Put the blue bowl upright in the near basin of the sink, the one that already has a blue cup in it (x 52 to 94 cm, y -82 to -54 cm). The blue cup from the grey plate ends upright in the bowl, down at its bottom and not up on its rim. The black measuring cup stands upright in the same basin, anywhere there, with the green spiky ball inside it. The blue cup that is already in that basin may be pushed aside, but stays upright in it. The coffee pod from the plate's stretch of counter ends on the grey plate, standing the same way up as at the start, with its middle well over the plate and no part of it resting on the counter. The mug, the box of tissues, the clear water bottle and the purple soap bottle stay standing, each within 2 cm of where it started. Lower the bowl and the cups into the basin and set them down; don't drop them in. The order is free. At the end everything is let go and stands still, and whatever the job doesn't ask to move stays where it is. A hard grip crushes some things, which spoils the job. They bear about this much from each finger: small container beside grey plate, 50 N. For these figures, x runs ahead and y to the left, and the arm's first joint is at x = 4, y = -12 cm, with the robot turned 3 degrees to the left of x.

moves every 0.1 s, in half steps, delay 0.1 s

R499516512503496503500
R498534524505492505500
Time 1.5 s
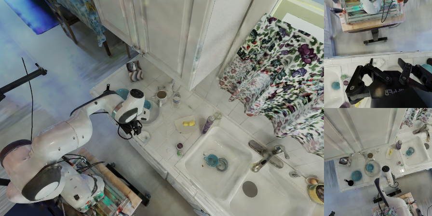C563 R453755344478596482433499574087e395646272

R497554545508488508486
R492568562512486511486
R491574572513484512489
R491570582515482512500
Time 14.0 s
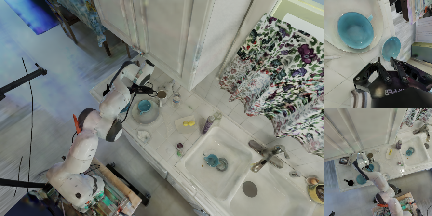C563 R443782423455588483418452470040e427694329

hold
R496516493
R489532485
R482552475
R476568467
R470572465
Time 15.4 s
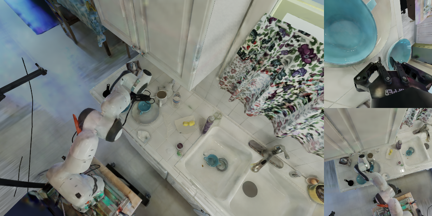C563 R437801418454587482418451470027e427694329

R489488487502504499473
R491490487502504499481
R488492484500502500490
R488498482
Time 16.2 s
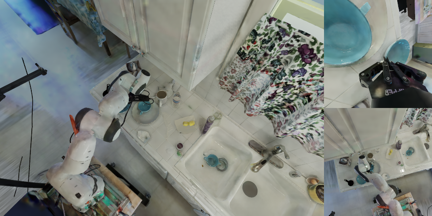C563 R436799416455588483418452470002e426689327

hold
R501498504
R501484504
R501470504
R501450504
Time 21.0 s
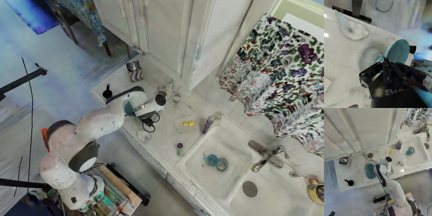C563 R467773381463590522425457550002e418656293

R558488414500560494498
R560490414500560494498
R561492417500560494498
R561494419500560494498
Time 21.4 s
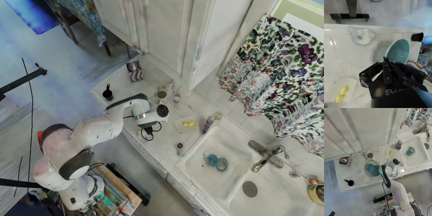C563 R478772371472591529441459570002e415653288

R560494421500560494498
R562494421500560494498
R562494421499558496498
R562494419499558496498
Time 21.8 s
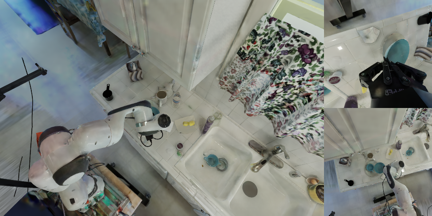C563 R490772361484592534465462586002e414652284

R564494420499558496498
R564494420499560496498
R564494422499560496498
R562496421499560496498
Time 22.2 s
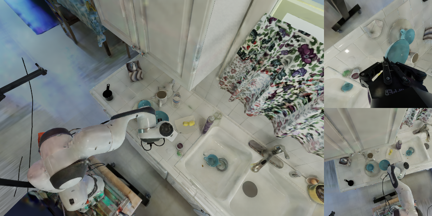C563 R502771351494593536490464593002e415651282

R562496421499558498498
R562496421499558498498
R564498420497558497498
R566500420497558497498
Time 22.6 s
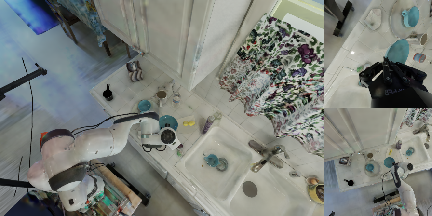C563 R511771343503594535513465593002e415651280

R569504419495556497498
R571506417494556498498
R575508418492556498498
R578508421494556498498
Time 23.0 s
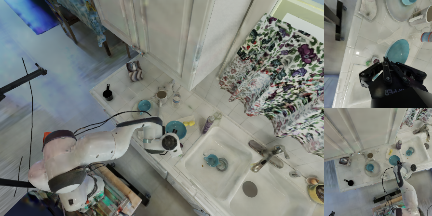C563 R521770333511594532539466586002e417652280

R582508424494556498498
R584510425494556498498
R586512423494556500498
R586514423494558500498
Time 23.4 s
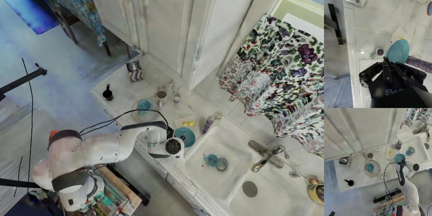C563 R533771322519595525564469570002e421654280

R588516426494558498498
R587520428494558498498
R587522430494556498498
R588526432494556498498
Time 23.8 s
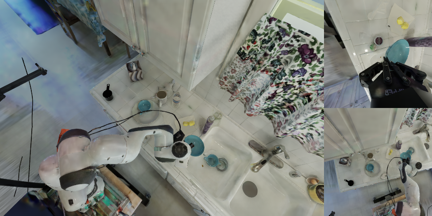C563 R544773313522596518582472549002e427657283

R588526432494556498498
R588530434494556500498
R586532433494556500498
R583538435495556503498
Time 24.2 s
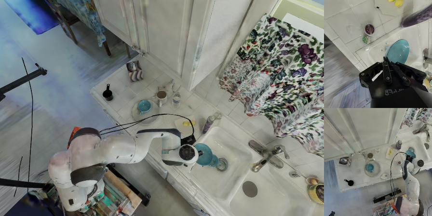C563 R556777304525596510593473524002e434663286

R581540436495556503498
R580546438495554503498
R579550442495554503498
R576556446495552503498
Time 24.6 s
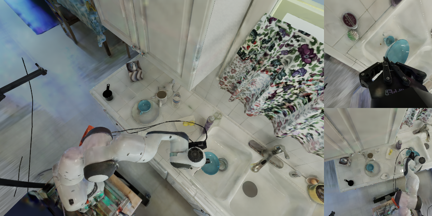C563 R565782296525597503597475501002e441670290

R574560447498550501498
R570570452498544501498
R565576455500540500498
R561578456500536500498
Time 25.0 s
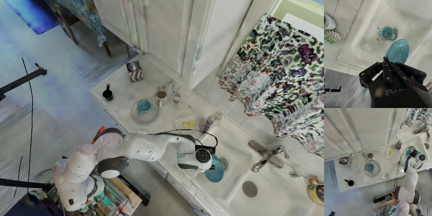C563 R574793290522597495595478477002e450683293

R554582460500530500498
R548586465500526500498
R543586470501522498498
R535588476501518498498
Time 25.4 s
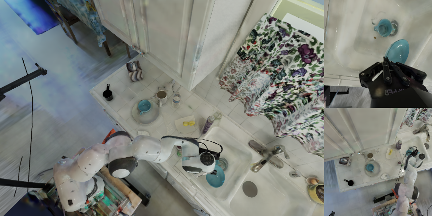C563 R578805286520598492591479465002e457693294

R530590481501512496498
R529584485503510497498
R526558488503506495498
R528548489502504492498
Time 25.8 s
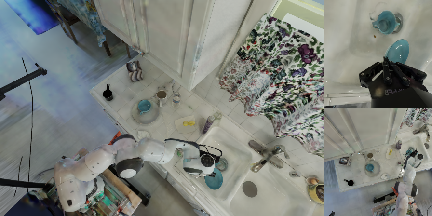C563 R580821285517598490590480460002e461705294

R525540490502504492498
R523536492504504493498
R523534492504504493498
R521522489502502492498
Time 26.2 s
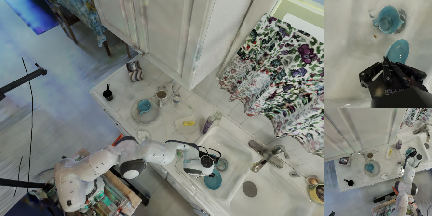C563 R580827285517598490589481460002e463710294

R522516487502502492498
R521512489502502492498
R520512489504502493498
R520512489504502493498
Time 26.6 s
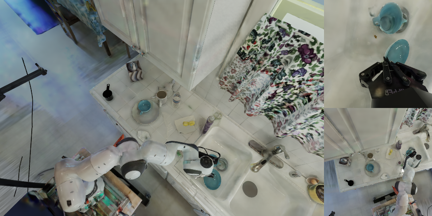C563 R581831285517598490589480460002e464714294

R518514488502502492498
R520514489502502492498
R520510489502502492498
R520504489502502492498
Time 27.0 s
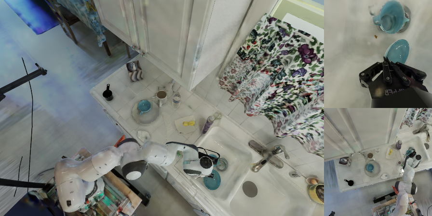C563 R581834285517598490589481460002e464715293

R518498488504504493498
R518494488504504493498
R518492488504502493498
R517492490502502492498
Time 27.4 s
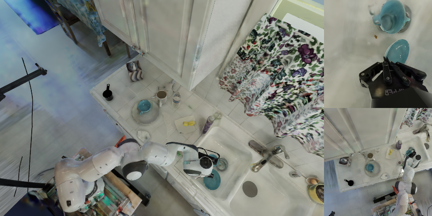C563 R581834285517598490589480459002e464716293

R513494491502502494498
R508498494
hold
hold
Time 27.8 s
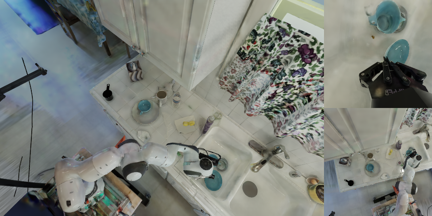C563 R583833283520598491588478457002e465716292

hold
hold
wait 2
R499506502
R499512502
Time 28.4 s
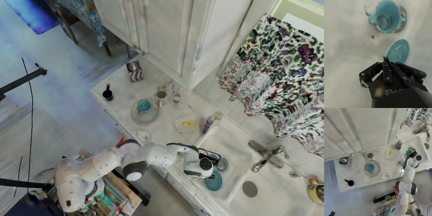C563 R583834283520598491588478458002e465717292

R498512499
R500516500
R500516500
R502514501
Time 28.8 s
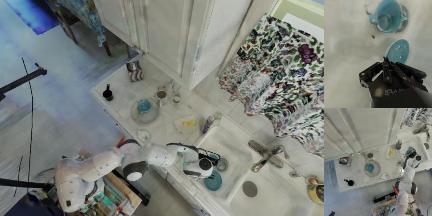C563 R583836283520598491588478458002e465718292

R502514499
R502516499
R502514499
R502516499
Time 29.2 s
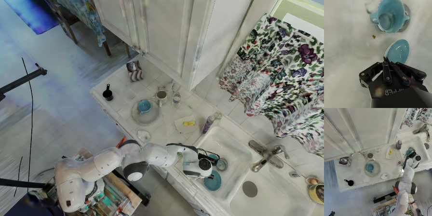C563 R582838283520598491588478459002e465720292

R504516499
R504514499
R504514499
R504516499
